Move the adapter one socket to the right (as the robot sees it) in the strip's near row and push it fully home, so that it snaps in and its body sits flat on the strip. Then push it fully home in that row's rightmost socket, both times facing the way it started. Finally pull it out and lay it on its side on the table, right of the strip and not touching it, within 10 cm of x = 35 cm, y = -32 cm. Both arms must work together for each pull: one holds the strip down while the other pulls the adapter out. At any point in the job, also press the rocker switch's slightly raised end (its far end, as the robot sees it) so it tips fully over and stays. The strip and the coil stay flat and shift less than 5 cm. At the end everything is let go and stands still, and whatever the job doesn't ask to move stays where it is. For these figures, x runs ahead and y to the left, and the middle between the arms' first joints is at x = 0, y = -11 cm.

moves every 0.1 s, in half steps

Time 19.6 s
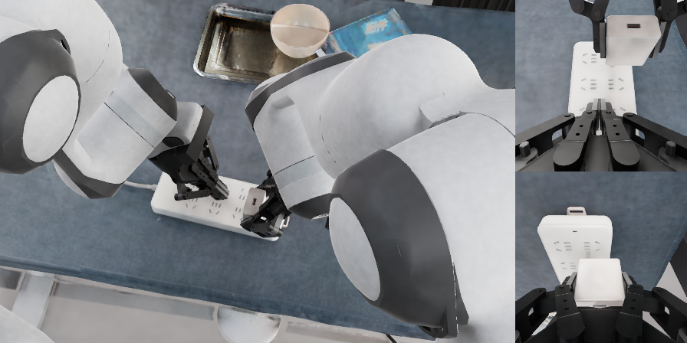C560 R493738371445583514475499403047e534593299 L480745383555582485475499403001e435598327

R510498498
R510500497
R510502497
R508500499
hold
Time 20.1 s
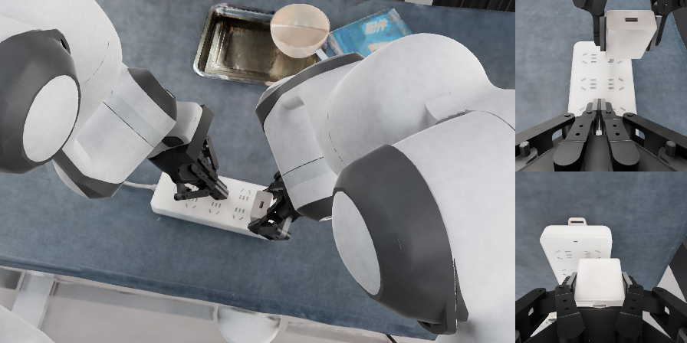C560 R496739370445582513475499403047e534593299 L480745383555582485474499403001e435598327

R498496502
R496496501
R498496500
hold
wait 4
R500506500 L502494500
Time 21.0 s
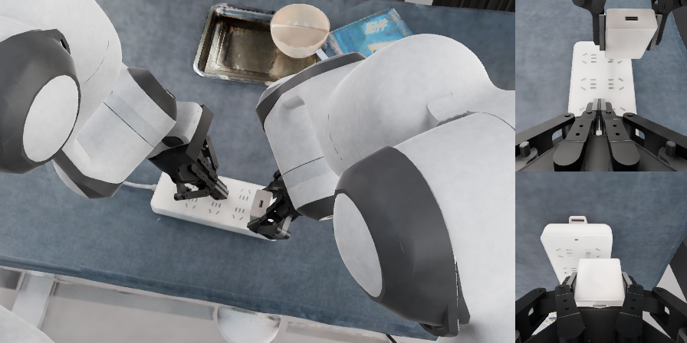C560 R496739371445582514475499403047e534593299 L480745383555582485474499403001e435598327

R500510500 L502488500
R500514500 L519486495
R500510502 L533488489
R499506504 L538492486
R500506502 L527494494
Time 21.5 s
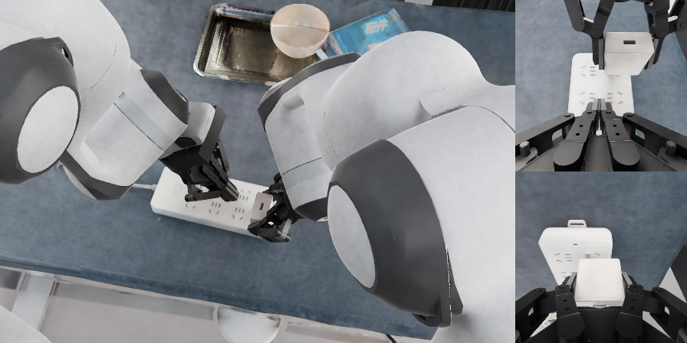C560 R496741370445582514475500403047e534594301 L485743381555582484474499403001e436597325

R500508502 L522496497
R500508502 L520498497
R498506502 L519500495
R498506502 L520502497
R500506502 L518500499
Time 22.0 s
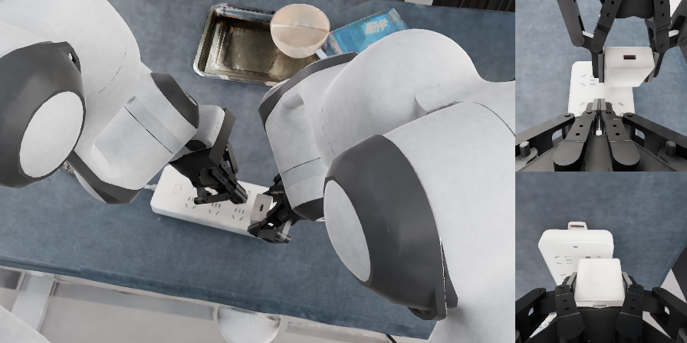C560 R496742370445582514475499403047e533594302 L489743380555582484474499403001e437597325

R500506502 L518500497
R500504502 L512498498
R500504502 L508498499
L504498501
L504498501
L504496501
L506496501
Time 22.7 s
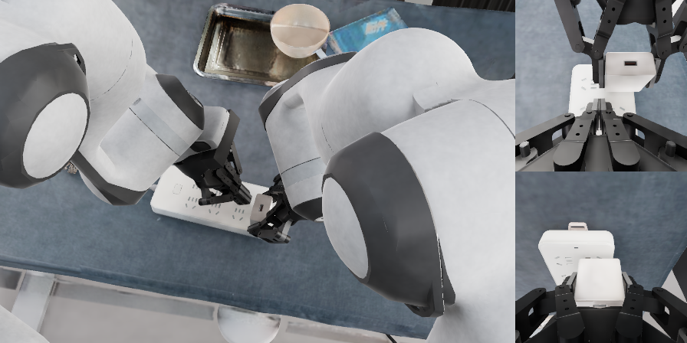C560 R496742371445582514475499403047e533595302 L490744380555582485474499403001e438598326

L504496499
hold
hold
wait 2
R500508500 L500502500
R502514498500500498490 L500506500
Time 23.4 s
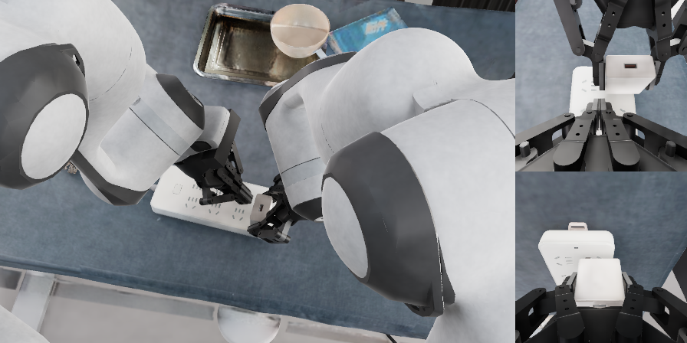C560 R496742371445582514475500403047e533595303 L491743380555582485475499403001e438598325

R502516498 L500506500
R504520497497500496490 L500506500
R503524495495500495490 L500506502
R504522497495500495490 L500504502
R502514498 L502504502
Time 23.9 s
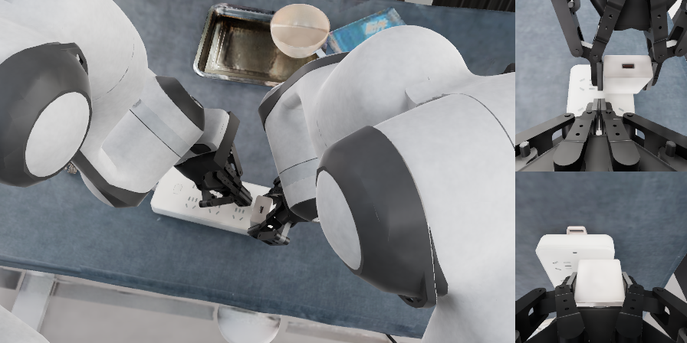C560 R496744371445582514475499403047e532595304 L490744380555582485474499403001e438598326

R500500500500500500490 L500500500
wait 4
L500504500
R500502500 L500510500500502500499
L498514498
L498518498
R500500500502500500490 L498518498499500504499
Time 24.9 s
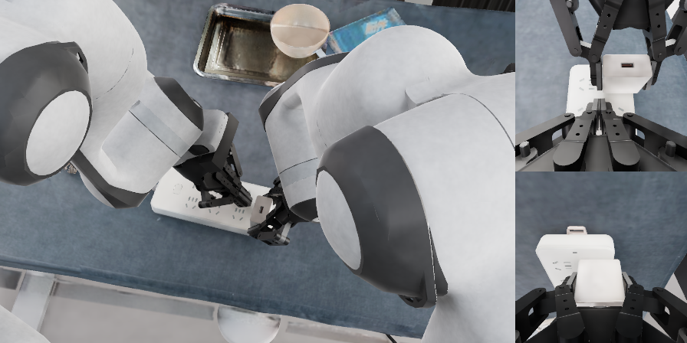C560 R496744371445582514475499403047e532595304 L490745379556581485474500403001e438598326

R500496500506500499490 L498520498
R502494498508500499490 L498520498
R502494498508500497490 L498518498
R502492498506500497490 L498518498
R502490498506500497490 L498518498
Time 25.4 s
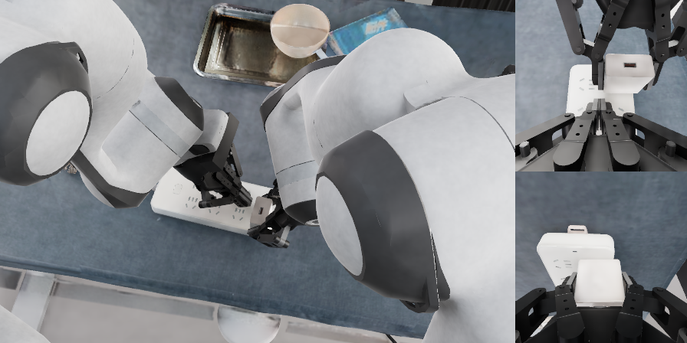C560 R496744370446582517475504403047e532595303 L490745379556581485474499403001e438598326

R502488498508500499490 L498518498
R502486498508500499490 L498520498
R500484500 L496520499
R500486500 L496518499
R500500500 L500500500500500500499
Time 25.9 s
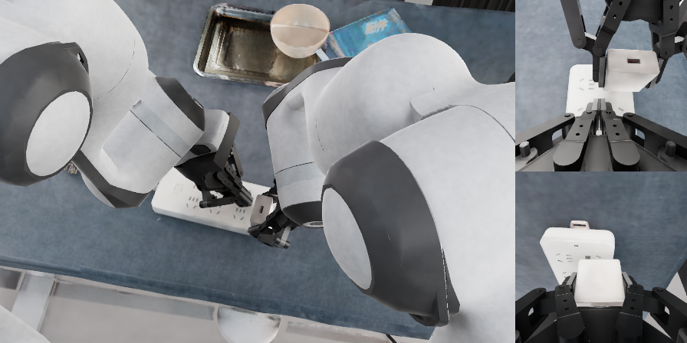C560 R496742370446582521475508404047e533594301 L491745379556582485474500403001e438598326

R500500500
hold
R500496500
hold
hold
hold
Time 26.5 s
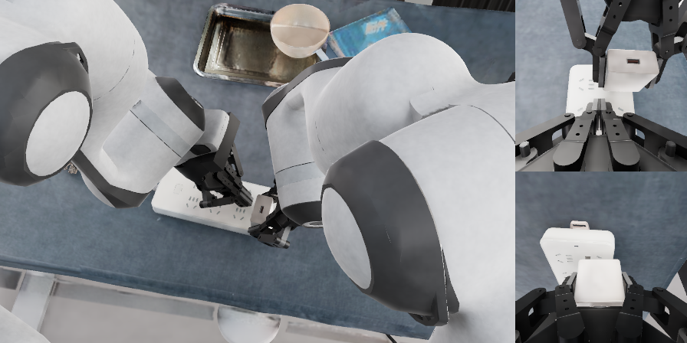C560 R496742370446582521475508404047e533594301 L491745379556582485474500403001e438598326

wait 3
L500502500
L500506498500500502499
R500494502496500501490 L498508498
R503488504494502501490 L498510498
R501484504492500503490 L498510498
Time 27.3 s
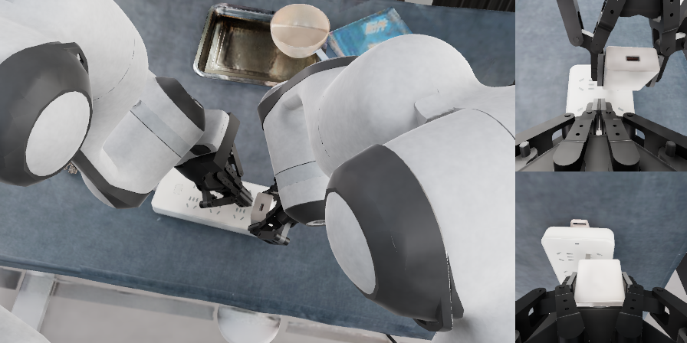C560 R496740371446582518474505404047e533594300 L491745379556582485474500403001e438598326

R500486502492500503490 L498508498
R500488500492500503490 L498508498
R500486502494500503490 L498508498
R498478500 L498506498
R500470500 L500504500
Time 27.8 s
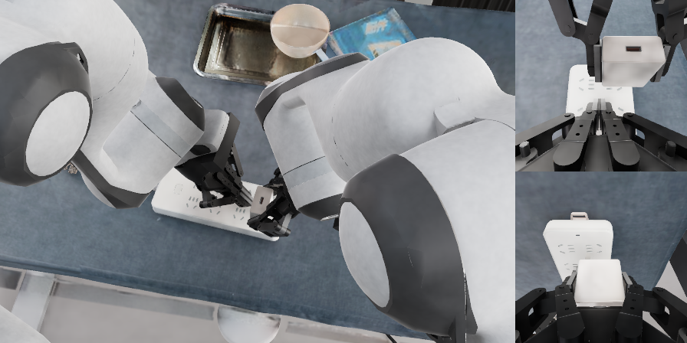C560 R496736371445582515474500403047e536592296 L491745379556582485474500403001e438598326

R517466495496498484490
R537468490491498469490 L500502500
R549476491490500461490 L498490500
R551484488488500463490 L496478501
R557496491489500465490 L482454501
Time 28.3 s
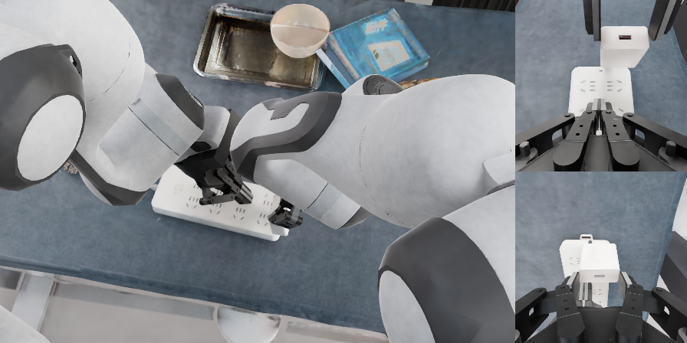C560 R506730369469595508475500403044e540590285 L490742380555582485474500403001e436597324

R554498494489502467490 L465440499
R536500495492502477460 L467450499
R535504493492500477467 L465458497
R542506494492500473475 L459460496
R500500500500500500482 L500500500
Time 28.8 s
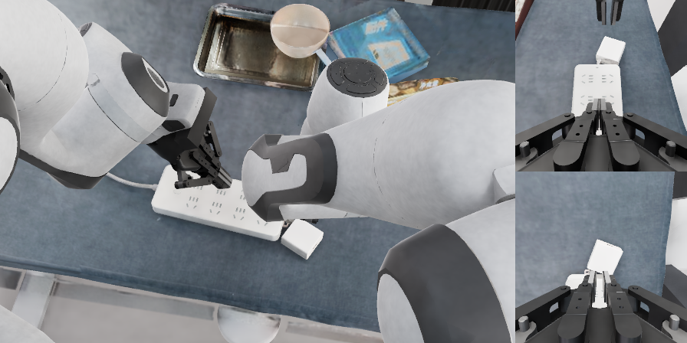C560 R515730368490600502474500403006e540590282 L482730380556582485474500403001e428592314

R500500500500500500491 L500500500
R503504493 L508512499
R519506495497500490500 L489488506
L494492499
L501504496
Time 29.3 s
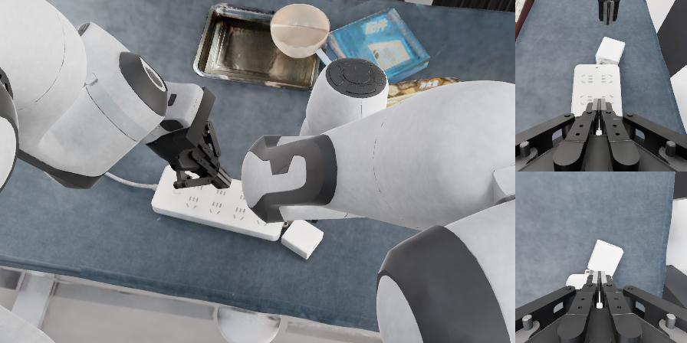C560 R516730368491600503474500403001e540590282 L482730380555582485474500403001e427592314

L502502502
hold
hold
hold
hold
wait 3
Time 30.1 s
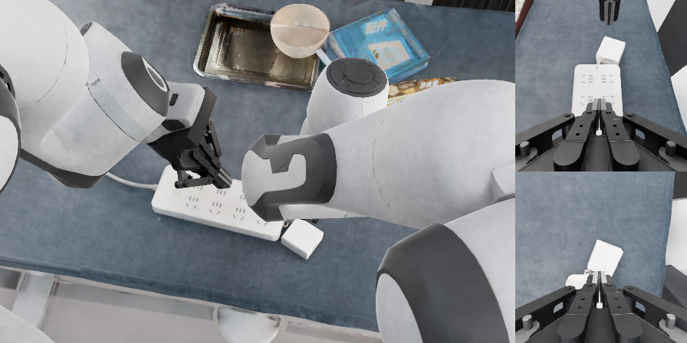C560 R516730368491600502474500403001e539590283 L482730380555582485474499403001e427592313

R497512496500510498540 L482484499
R495526491497522496540 L462466500
R495536491497524494540 L447456496
R497536494499524492540 L446462492
R500532498499524492540 L448474492
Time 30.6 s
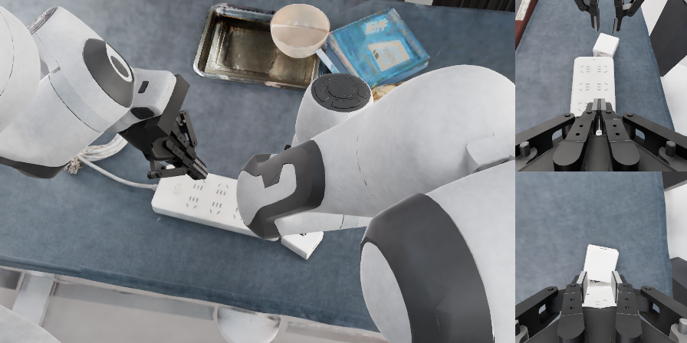C560 R515737366495600501456498410034e538591289 L472723380555582485474500403001e421590306

R498534498499524494540 L446474494
R498534500499524494534 L450476493
R500534502499522494526 L458480492
R500520502499512496518 L479492493
R500518502500504498509 L489496496
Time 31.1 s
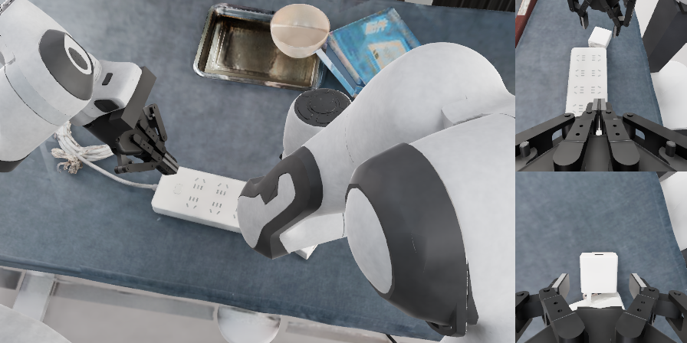C560 R514745365499600499441499419071e536593299 L462719379555582485474499403001e416590299

R500520502 L493496497
R500526500 L491494497
R500518502 L491494497
R502512502 L495498497
R500510502
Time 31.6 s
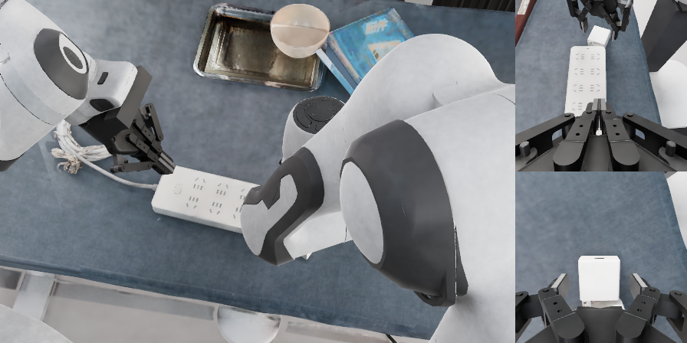C560 R515749365500600499441499419072e536595304 L461718379555582485474499403001e416590299

R500516500
R498514500
R498510502
R500510502
R500506502
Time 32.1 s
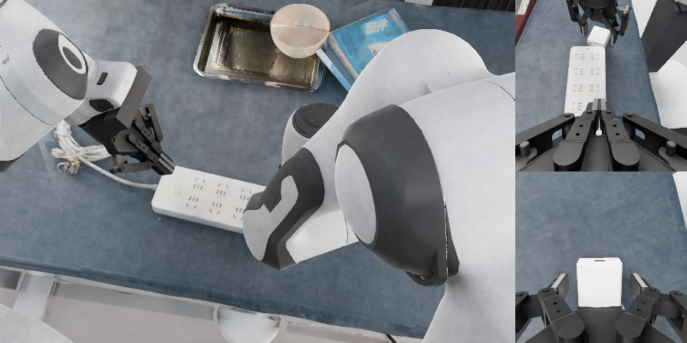C560 R515753365500600499441499419072e536596307 L460718379555582485474499403001e416590298

hold
hold
hold
hold
hold
R500500500502500500460
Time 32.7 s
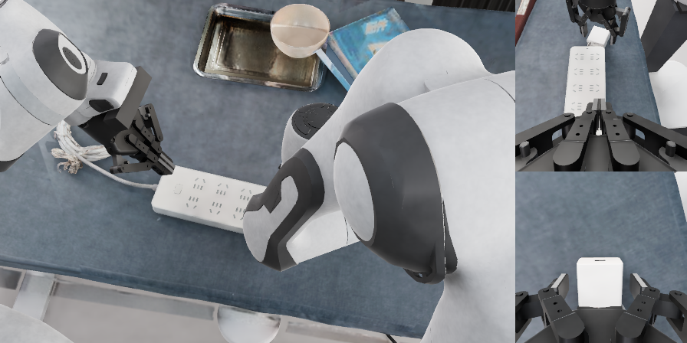C560 R514753366500600499441499419070e536596308 L460718379555582485474499403001e416590298

R500500498502500500460
R500500498500500500460
R500500500500500500460
R500500502500500500460
R500500500500498500460
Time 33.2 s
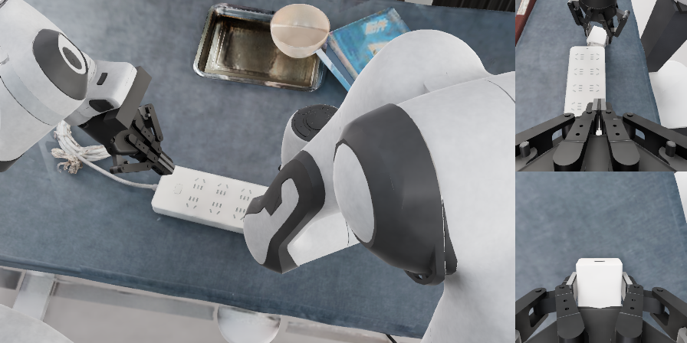C560 R514753365500600500441500419047e536596307 L460718379555582485474499403001e416590298

R500500500500498500460
R500500500500500500460
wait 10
R506498497
R509496495
R518494487
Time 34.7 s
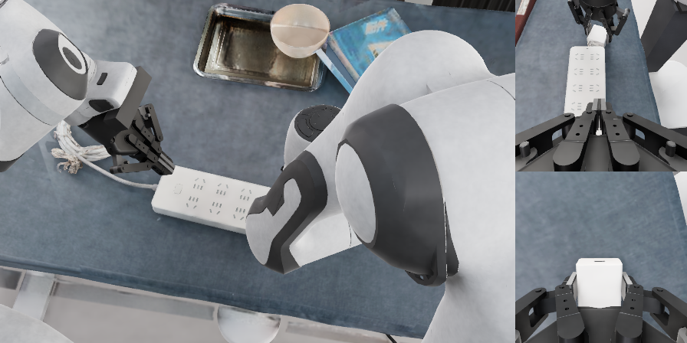C560 R516752365500600500441500419047e536596306 L460718379555582485474499403001e416590298

R522492483
R542482484
R557474491
R556474494
R554486498
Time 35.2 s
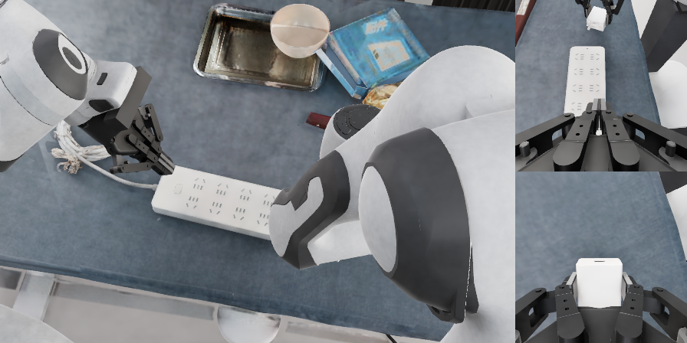C560 R528748362500600500441500419047e539593299 L460718379555582485474499403001e416590298

R555494504
R562496507
R547504505
R531510503
R525514504
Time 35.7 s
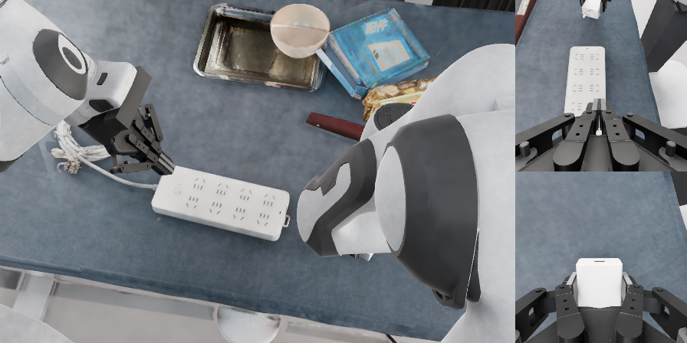C560 R540749363500600500441500419047e542593299 L460718379555582485474499403001e416590298

R525512506
R519508505
R513508504
R513506504
R510506502
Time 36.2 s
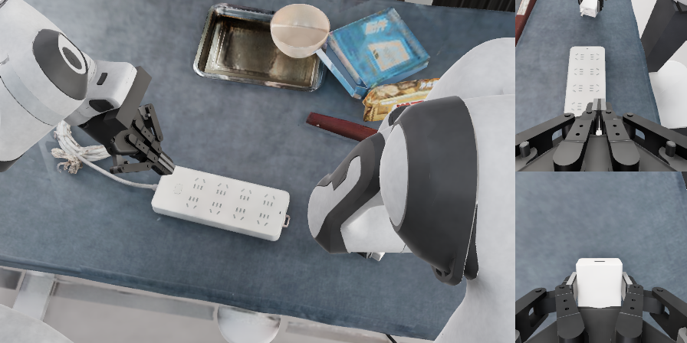C560 R545751364500600500441500419047e544594303 L460718379555582485474499403001e416590298

R505508503
R498510502
R498510502
R498508502
R500504502
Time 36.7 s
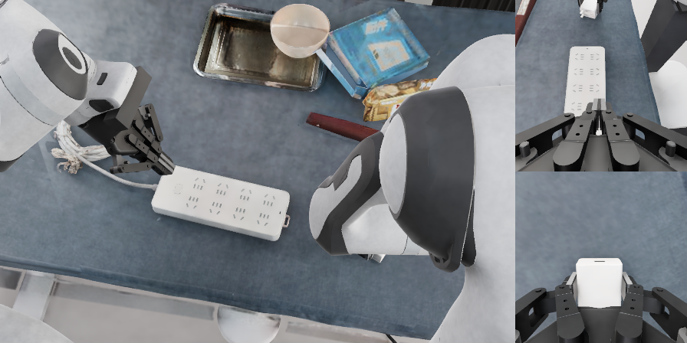C560 R545753364500600500441500419047e544595305 L460718379555582485474499403001e416590298

hold
hold
hold
R498502500500500500538
R498502500500500500538
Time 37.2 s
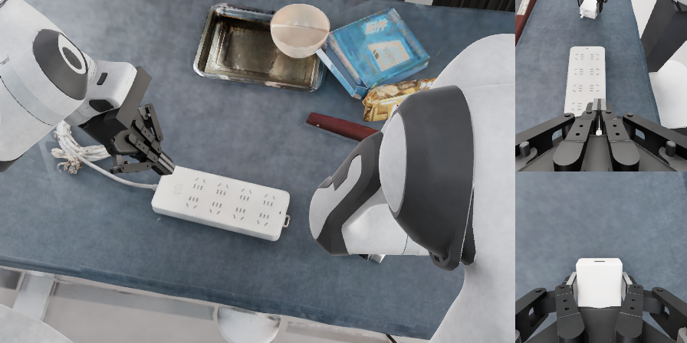C560 R545753364500600500441500419051e544595305 L460718379555582485474499403001e416590298

R498502500500500500538
R500500502500500500531
R500500500500500500522
R500500500500500500514
R500500498500500500506
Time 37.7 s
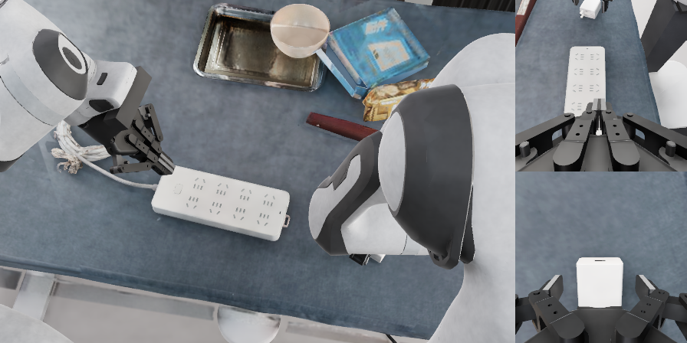C560 R545753364500600500441500419085e544595305 L460718379555582485474499403001e416590298

hold
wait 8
R500484500
R500470500
R500440498
R502424498
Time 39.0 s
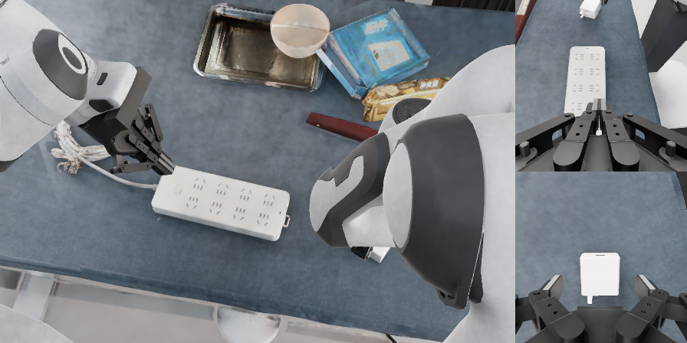C560 R545744364500600501441500419085e543592295 L460718379555582485474499403001e416590298

R502408498
R501406496
R499422496
R500436498
R500462500
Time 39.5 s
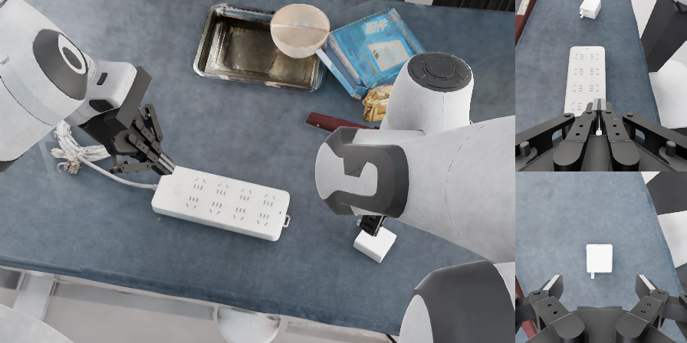C560 R545724364500600501441500419085e542590271 L460718379555582485474499403001e416590298

R500472502
R502488500
hold
hold
hold
hold
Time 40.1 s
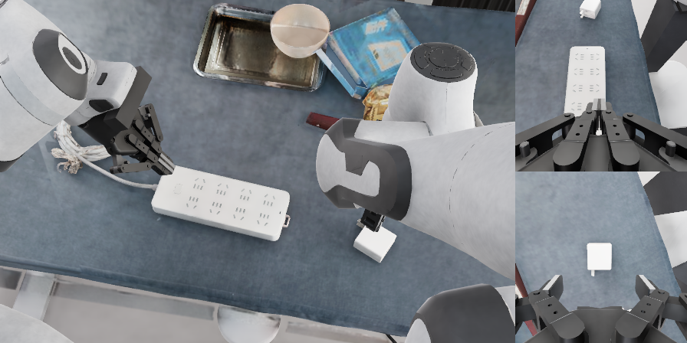C560 R545721364500600500441500419085e542590268 L460718379555582485474499403001e416590298

hold
hold
hold
hold
hold
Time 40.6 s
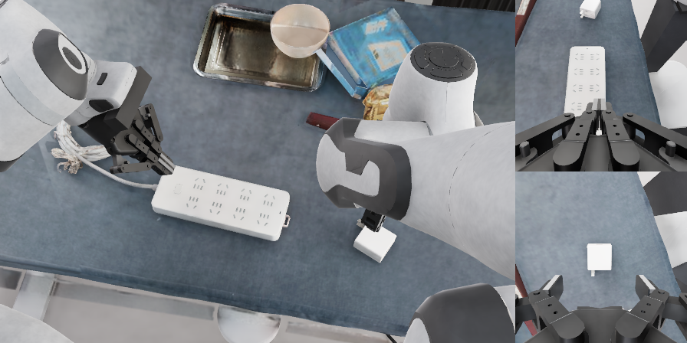C560 R545722364500600500441500419085e542590268 L460718379555582485474499403001e416590298

hold
hold
hold
hold
hold
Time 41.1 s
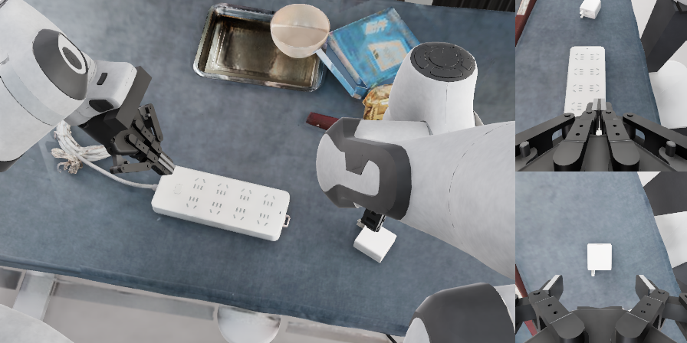C560 R545722364500600500441500419085e542590268 L460718379555582485474499403001e416590298

done
